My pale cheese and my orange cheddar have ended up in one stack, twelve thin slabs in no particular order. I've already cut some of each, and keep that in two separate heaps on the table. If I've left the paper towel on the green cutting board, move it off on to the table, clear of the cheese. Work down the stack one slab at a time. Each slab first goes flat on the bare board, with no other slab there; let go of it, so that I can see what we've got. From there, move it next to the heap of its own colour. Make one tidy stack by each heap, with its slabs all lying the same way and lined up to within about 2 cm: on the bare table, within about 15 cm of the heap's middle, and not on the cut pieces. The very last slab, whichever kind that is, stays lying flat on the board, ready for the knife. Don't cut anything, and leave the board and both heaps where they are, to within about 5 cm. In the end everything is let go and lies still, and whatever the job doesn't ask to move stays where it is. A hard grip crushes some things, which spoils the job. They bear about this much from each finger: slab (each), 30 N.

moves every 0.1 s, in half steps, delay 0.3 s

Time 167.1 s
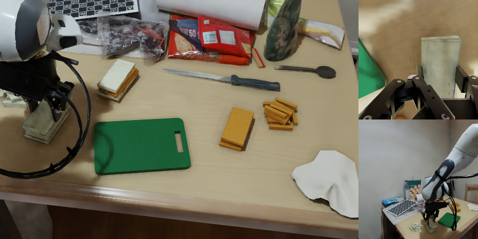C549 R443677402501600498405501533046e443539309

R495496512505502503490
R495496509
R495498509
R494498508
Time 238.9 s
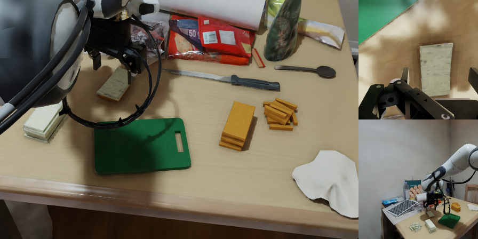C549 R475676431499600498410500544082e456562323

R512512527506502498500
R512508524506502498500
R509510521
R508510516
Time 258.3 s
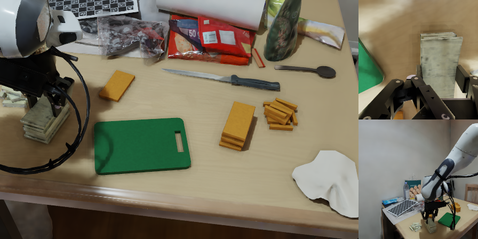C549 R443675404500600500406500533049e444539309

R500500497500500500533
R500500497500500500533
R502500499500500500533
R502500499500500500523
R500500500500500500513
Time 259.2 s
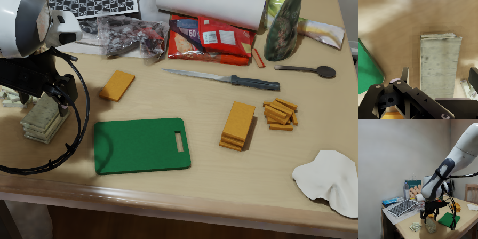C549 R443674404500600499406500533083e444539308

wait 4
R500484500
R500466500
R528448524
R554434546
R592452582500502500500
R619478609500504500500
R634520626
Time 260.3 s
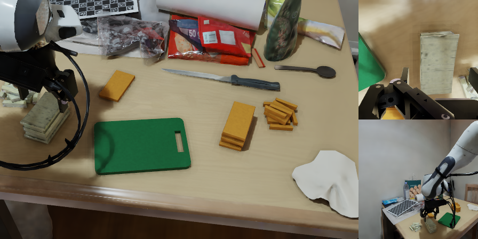C549 R444670405500600500406500534083e445538308

R633556637500502500500
R612590631
R593608623498500501500
R557614596
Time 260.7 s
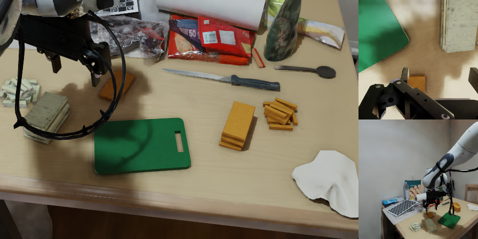C549 R461663416500600500407500537083e451542311

R527612573
R505592553
R492570538
R490542532
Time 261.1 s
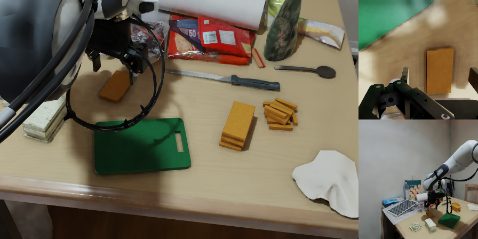C549 R476674428501600499408501539083e457558321

R489524527
R488514523
R488512517
R489514515
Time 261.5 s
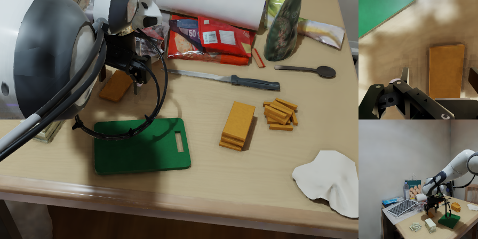C549 R478684431501600499408502539083e458567325

R487514513
R490514513
R495512509
R498508507
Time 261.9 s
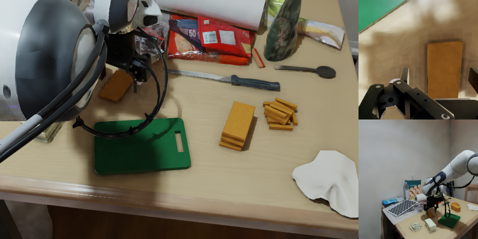C549 R477684433501600500408501539083e458568325

R503502503
R503498500
R503496497
R503496497
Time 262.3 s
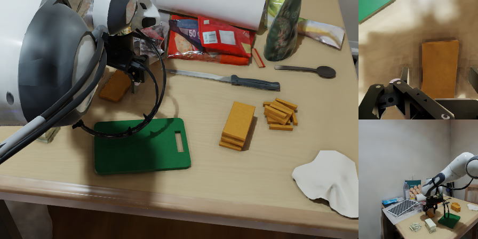C549 R476686434499600500407500537083e458571326

R502498496
R499498496
R499498496
R499498496
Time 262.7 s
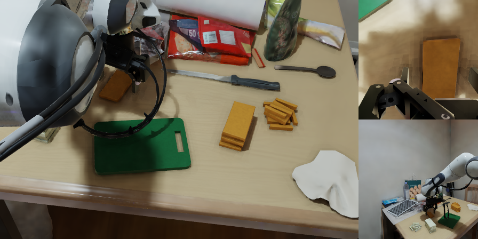C549 R476686435500600500407500537083e457571326

R499498496
R499498496
R499498496500500500460
R499498496500500500460
R499498496500500500460
R499498496500500500464
R499498496500500500475
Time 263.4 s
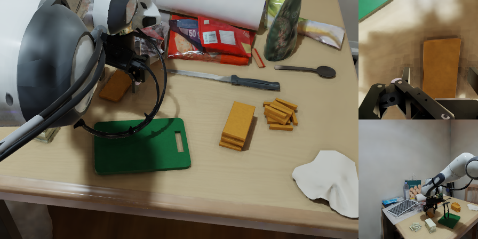C549 R476686435500600500407500537075e457571326

R500498497500500500485
R500498497500500500486
R502498499500500500486
R502498499500500500486
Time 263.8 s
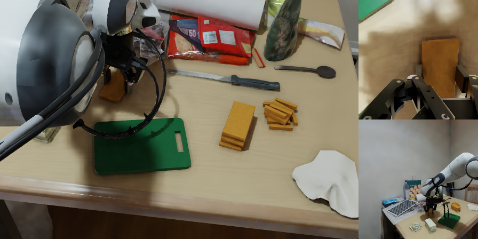C549 R476686434500600500407500537047e457571326

hold
hold
hold
hold
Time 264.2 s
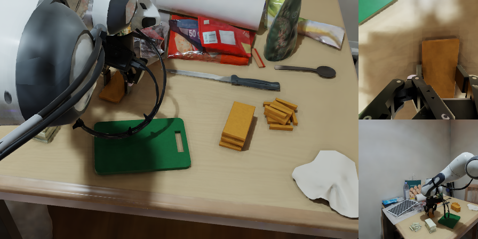C549 R476686434500600499407500537047e457571326

R501500502
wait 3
R501488502
R501476502
R501460502
R502450499
R501454494
R498462491
R499478490
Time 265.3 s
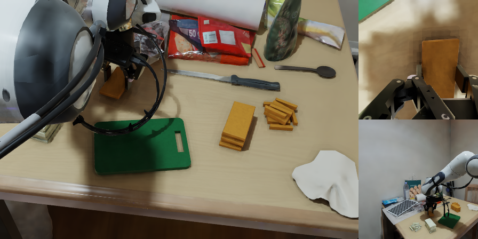C549 R476682435500600501407500538047e457569326

R499492490
R499500490
R498502491
R499502493
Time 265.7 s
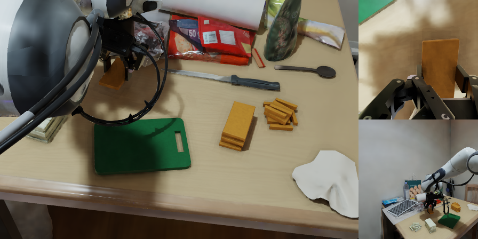C549 R476676435500600501407499538047e457566325

R499500496
hold
hold
hold
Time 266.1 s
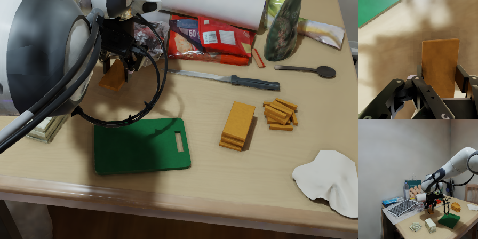C549 R476677434500600500407500538047e457566325

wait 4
R507498486
R513498471
R528496430
R542492397
R555490366
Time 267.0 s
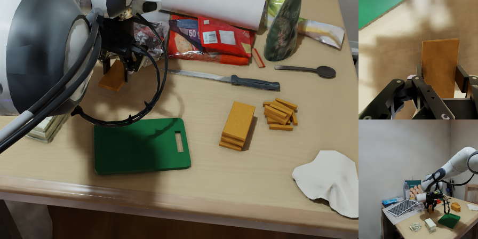C549 R476677433500600499407500537047e457564324

R558486345
R553484341
R545484348
R533494368506502501490
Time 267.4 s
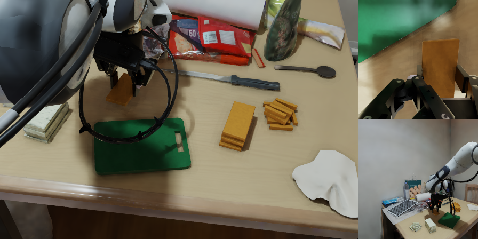C549 R483677421500600498407501537047e459555319

R527506389507502499490
R517524426507500499490
R509538458507500499490
R504538486507502499490
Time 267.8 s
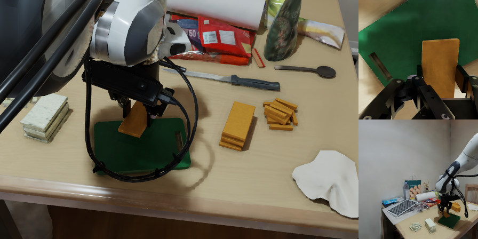C549 R490676400500600496407501537047e461543311

R503532503507502499490
R506522513508502501490
R505516519508502501490
R505514519508502501490
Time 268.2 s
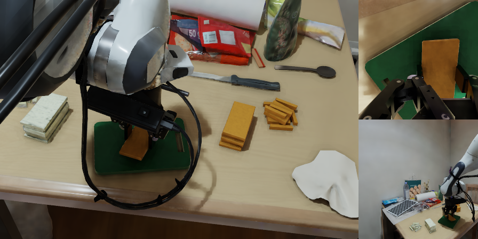C549 R491680391500600496407501537047e461539308

R505512519508502501490
R505512519508502501490
R505512519508502501490
R503512516506504501490
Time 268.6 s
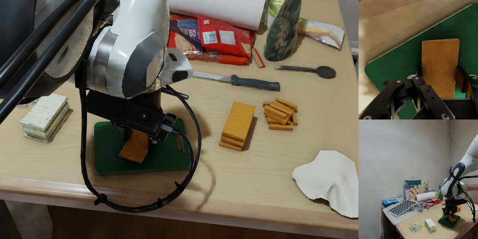C549 R491681391500600496407501536047e462540308

R502510512
R501506507
R501500507
R501498507
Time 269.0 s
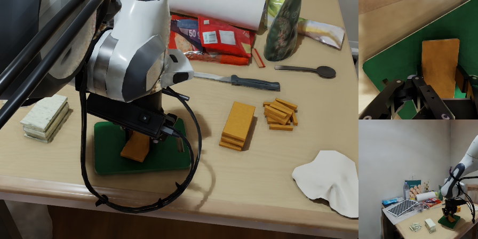C549 R492682392500600499407501537047e462540309

R501496504
R500498503
hold
hold
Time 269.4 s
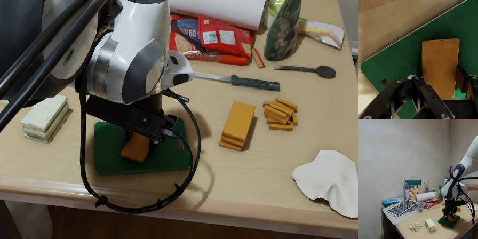C549 R492683393500600500407500538047e462541309

hold
R499500498498500501535
R499500498498500501535
R499500498498500501535
R500500497498500501525
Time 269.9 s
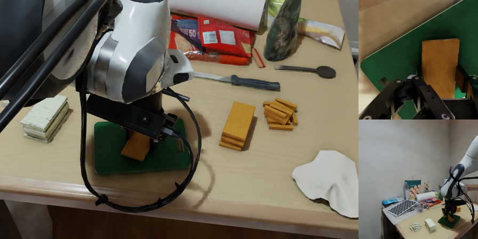C549 R492683393500600500407500538047e462541309

R500500497498500501515
R500500497498500501505
hold
hold
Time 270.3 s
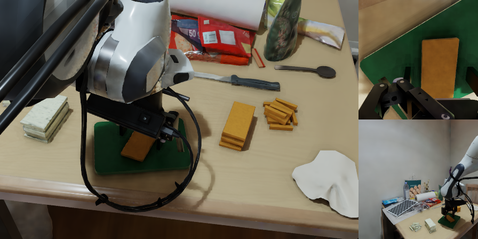C549 R492683393500600500407500538080e462541309

hold
hold
hold
hold
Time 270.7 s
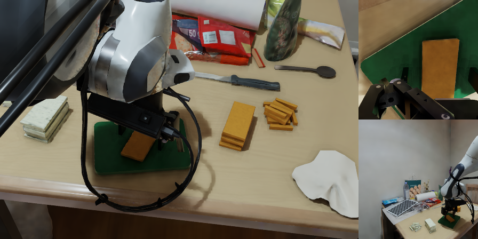C549 R492683393500600500408500538082e462541309

hold
R500484500
R500468500
R499426498
R499386496
R499358493
R500344487
R503360482
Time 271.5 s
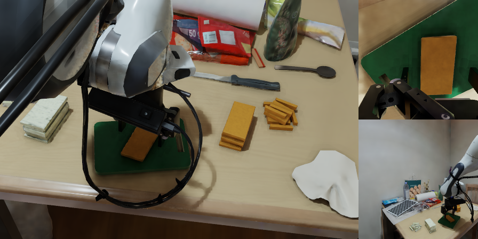C549 R492680394499600500407499538082e462540308

R503382479
R505418478498500494500
R505446478498498494500
R506472479498500494500
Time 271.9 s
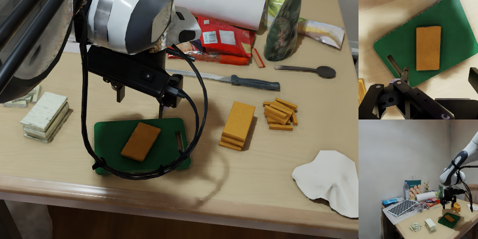C549 R491659396497600501408497538082e460532300

R506486482498500494500
R506492482498500494500
R506494482498500494500
R506494482498500494500
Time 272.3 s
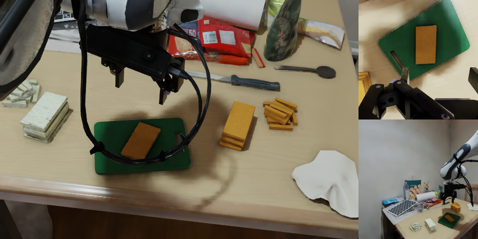C549 R491651395497600501407497538082e459528296

R506494482499500493500
R504494483499500493500
R500492487
R498494494
R496496498
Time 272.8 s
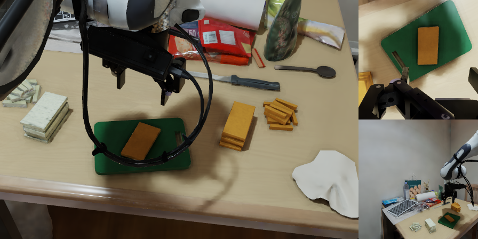C549 R492651394498600500407498537082e459528295

hold
R503502503
R504504505
R505504506
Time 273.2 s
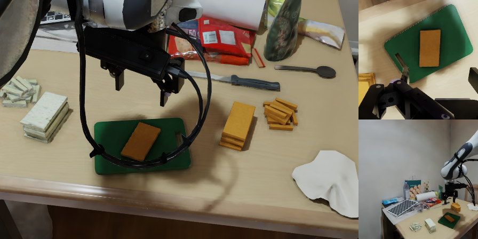C549 R492650393500600499407500537082e458527294

R502504506
R501502504
R501502504
R500502503
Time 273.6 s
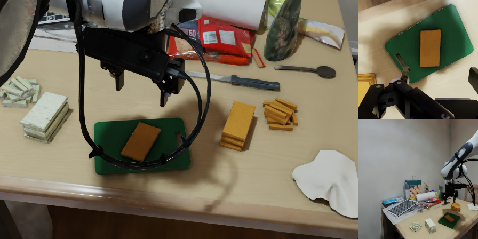C549 R492650393500600500407500538082e458527294

R500502503
R500502503
R500502503
R500502503
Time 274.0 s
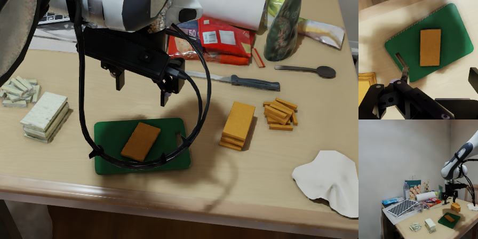C549 R492650393500600500407500538082e458527294

R500502503
R500502503
R500502503
R500502503
